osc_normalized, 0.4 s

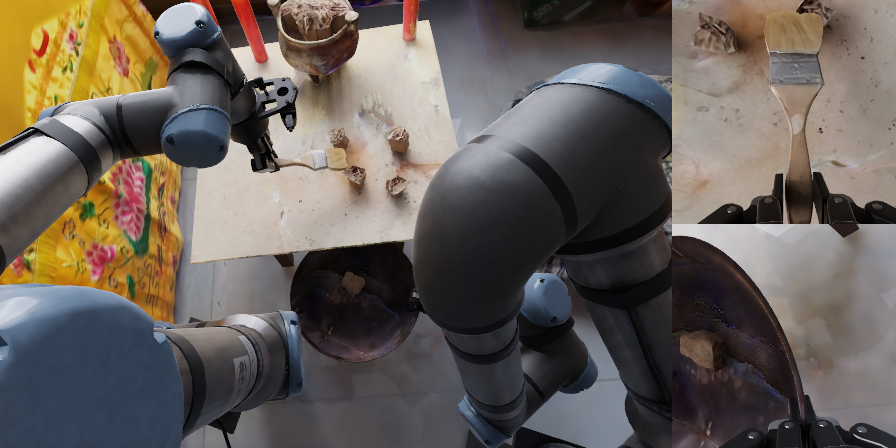R 244 -27 -97, -3 55 -84, 3 -83 -55, 6. L 397 304 115, 4 -8 -100, -89 -46 0, 25. Camera 65 -1 740, 35 21 -91, 30 -95 -10

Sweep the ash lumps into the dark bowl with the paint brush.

[0.001, 0.002, 0.002, 0.000, 0.000, 0.000, 1.00, 0.518, 0.154, -0.004, -0.002, 0.000, -0.158, 1.00]
